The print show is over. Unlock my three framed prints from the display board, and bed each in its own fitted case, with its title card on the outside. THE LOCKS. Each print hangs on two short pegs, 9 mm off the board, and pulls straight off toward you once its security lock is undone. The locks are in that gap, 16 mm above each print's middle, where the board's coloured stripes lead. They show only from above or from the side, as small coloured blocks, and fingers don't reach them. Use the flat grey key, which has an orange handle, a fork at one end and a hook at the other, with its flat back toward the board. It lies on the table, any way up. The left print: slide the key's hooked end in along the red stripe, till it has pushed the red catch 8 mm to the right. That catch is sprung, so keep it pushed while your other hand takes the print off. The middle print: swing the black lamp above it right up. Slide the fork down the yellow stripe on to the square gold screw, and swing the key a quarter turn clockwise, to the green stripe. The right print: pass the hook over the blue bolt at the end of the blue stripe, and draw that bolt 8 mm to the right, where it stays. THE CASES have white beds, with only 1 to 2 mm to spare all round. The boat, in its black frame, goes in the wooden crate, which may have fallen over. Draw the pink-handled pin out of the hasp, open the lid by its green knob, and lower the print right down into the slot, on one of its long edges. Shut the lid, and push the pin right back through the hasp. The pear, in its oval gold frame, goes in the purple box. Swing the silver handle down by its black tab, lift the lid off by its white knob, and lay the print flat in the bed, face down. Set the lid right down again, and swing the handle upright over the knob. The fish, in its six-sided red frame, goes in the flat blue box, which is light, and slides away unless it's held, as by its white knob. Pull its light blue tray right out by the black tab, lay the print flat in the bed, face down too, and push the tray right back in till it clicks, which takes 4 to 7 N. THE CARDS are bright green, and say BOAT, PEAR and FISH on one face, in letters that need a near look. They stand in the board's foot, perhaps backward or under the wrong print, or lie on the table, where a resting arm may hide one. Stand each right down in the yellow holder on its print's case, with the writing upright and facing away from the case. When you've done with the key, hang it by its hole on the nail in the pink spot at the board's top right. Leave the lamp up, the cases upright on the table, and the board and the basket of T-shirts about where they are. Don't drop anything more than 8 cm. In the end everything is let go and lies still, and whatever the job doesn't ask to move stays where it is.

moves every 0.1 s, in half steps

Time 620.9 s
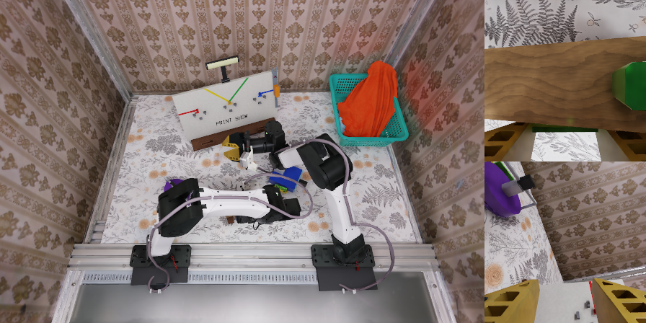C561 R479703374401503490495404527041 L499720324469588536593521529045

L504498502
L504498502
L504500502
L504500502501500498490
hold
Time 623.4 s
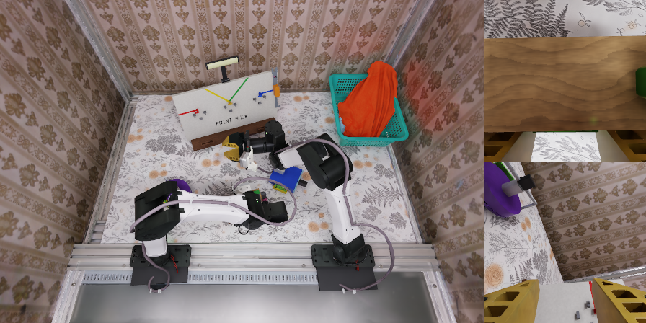C561 R479703374401503490495404527041 L498722323489589543596499528045

L495504496
L495504496
L495504496
L495504496
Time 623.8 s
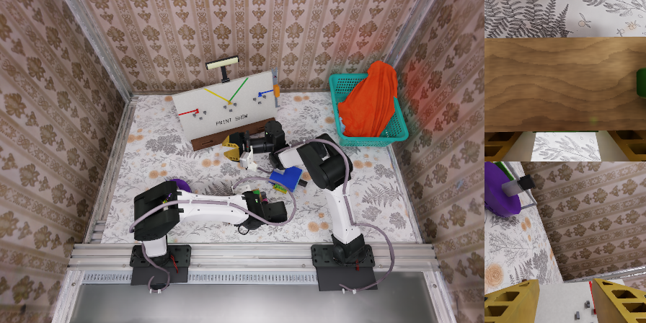C561 R479703374401503490495404527041 L498722323489589543596498529045

L497504497497500503524
L497504497497500503524
L498500495497500503515
L498498495
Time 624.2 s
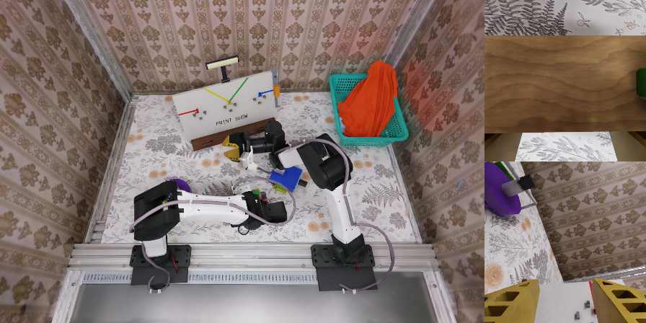C561 R479703374401503490495404527041 L498723323490590543596497529067

L500456485
L502412477
L475406467496508505500
L440418462494512504500
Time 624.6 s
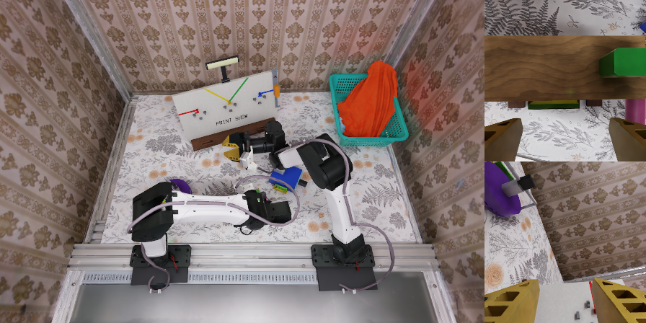C561 R479703374401503490495404527041 L500715321493590543596494528067

L407440463492514508500
L396456482493518510500
L399466501495522511500
L402470513497524512500
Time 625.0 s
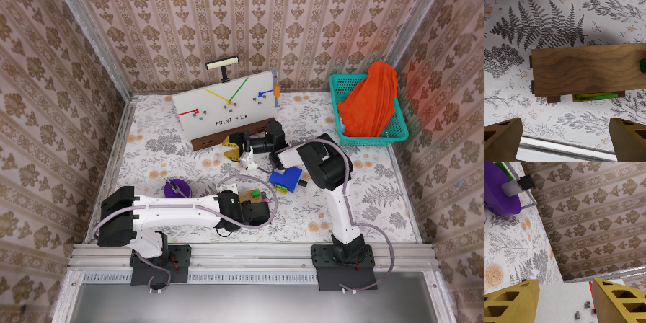C561 R479703374401503490495404527041 L487709318496591542597494523067

L407472533500524511500
L413476543502524510500
L422482542502526510500
L449486530501524507500
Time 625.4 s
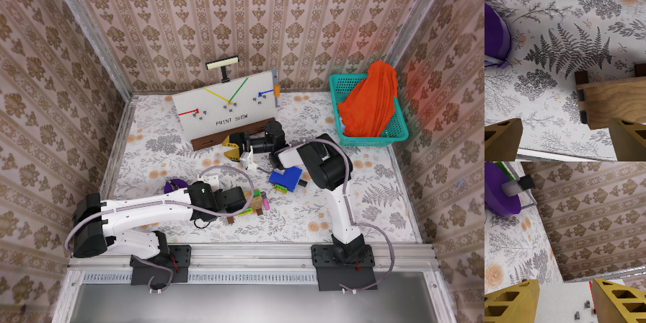C561 R479703374401503490495404527041 L473706325495590543598497517067

L470486528502524505500
L482488531503520503500
L483490534504518502500
L487486529504516500500
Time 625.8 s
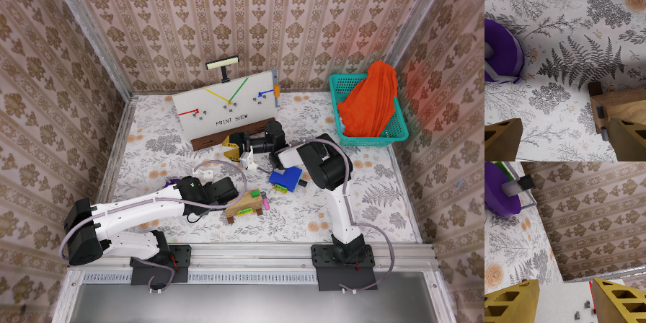C561 R479703374401503490495404527041 L468706329494590544599500512067

L491486525503516497500
L495486522503514497500
L496488520503512497500
L498488519503512497500
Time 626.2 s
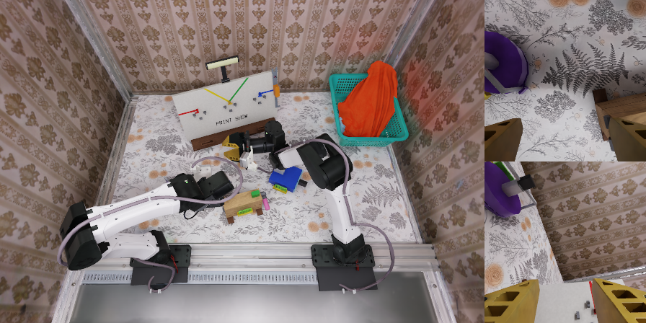C561 R479703374401503490495404527041 L465706332495589544600501509067

L498488519504510495500
L498486519504510495500
L501486513504510495500
L505486509504508495500
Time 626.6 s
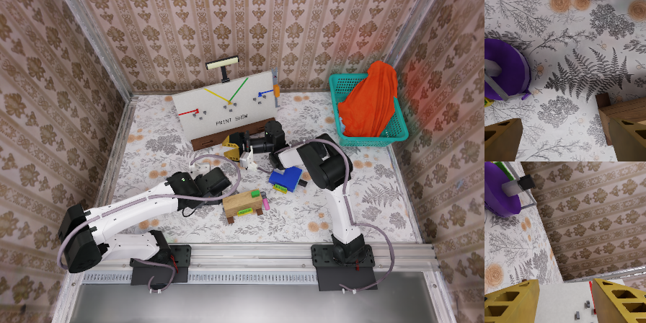C561 R479703374401503490495404527041 L464706334496589545600501507067

L507488505502508495500
L507488505502506495500
L507488505502506495500
L506488507502504495500
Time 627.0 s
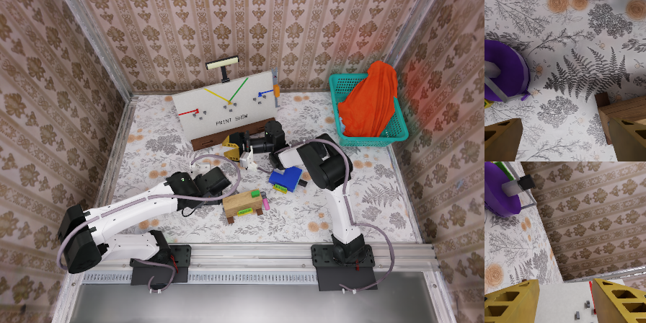C561 R479703374401503490495404527041 L464705334497589545600501505067

L505488504502504495500
L505492504
L505494502
L504496502
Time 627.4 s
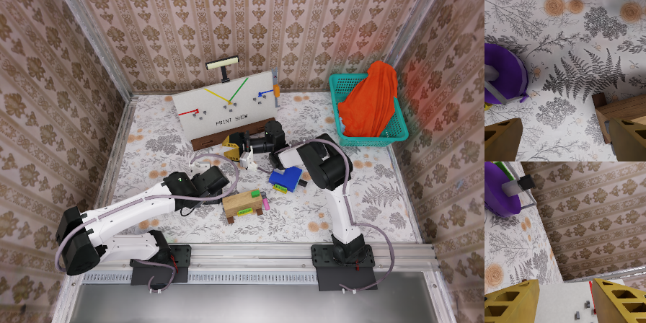C561 R479703374401503490495404527041 L465704334499589546600499503067

hold
hold
hold
hold
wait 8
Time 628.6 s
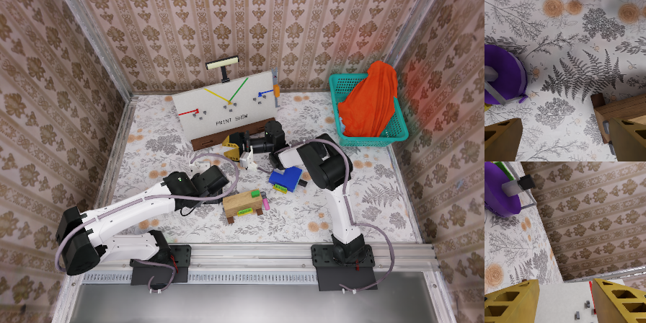C561 R479703374401503490495404527041 L465704335500589546600499503067

hold
hold
hold
hold
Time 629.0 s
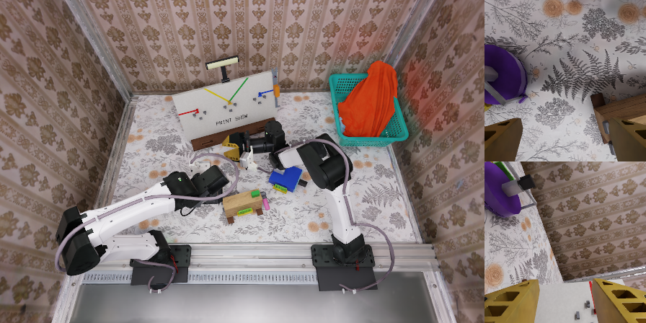C561 R479703374401503490495404527041 L465704335500589546600499503067

hold
hold
hold
hold
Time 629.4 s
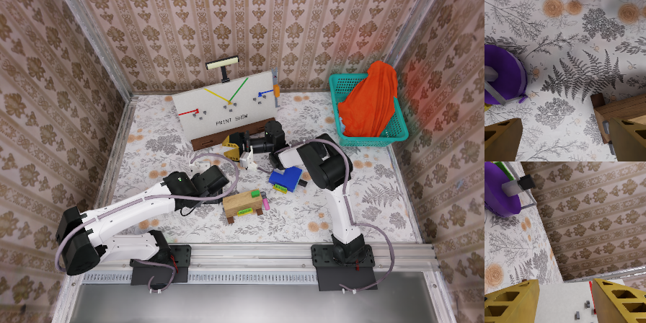C561 R479703374401503490495404527041 L465704335500589546600499503067

hold
hold
hold
hold
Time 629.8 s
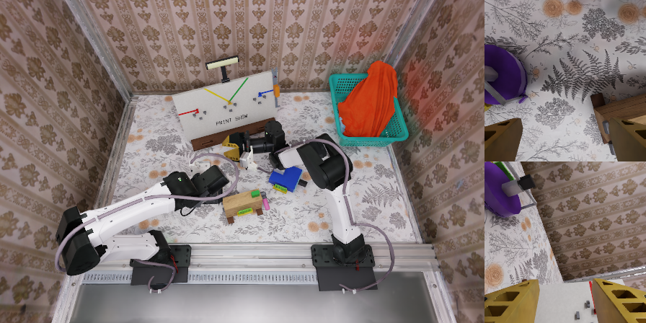C561 R479703374401503490495404527041 L465704335500589546600499503068

done
